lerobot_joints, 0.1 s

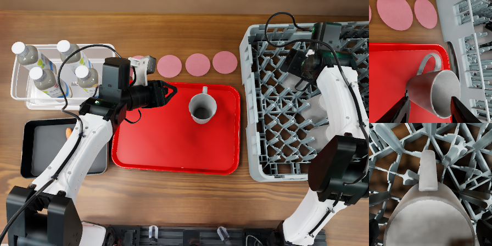R joints -8 124 103 -45 9 17, 505 -339 104, 35 -18 -92, -44 -90 1, 88. L joints -9 99 67 -19 37 -23, 410 68 167, 39 -68 -62, -16 -71 69, 37. Camera 145 5 880, 23 2 -97, 2 -100 -2
{"right_j1.pos": -7.7, "right_j2.pos": 124.3, "right_j3.pos": 102.7, "right_j4.pos": -45.4, "right_j5.pos": 8.9, "right_j6.pos": 16.6, "right_grip.pos": 93, "left_j1.pos": -9.3, "left_j2.pos": 99.4, "left_j3.pos": 67.3, "left_j4.pos": -18.8, "left_j5.pos": 36.8, "left_j6.pos": -23.1, "left_grip.pos": 39}

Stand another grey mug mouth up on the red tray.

{"right_j1.pos": -7.8, "right_j2.pos": 124.0, "right_j3.pos": 102.4, "right_j4.pos": -45.4, "right_j5.pos": 8.4, "right_j6.pos": 16.7, "right_grip.pos": 48, "left_j1.pos": -4.4, "left_j2.pos": 95.1, "left_j3.pos": 53.8, "left_j4.pos": 7.4, "left_j5.pos": 61.2, "left_j6.pos": -48.9, "left_grip.pos": 40}
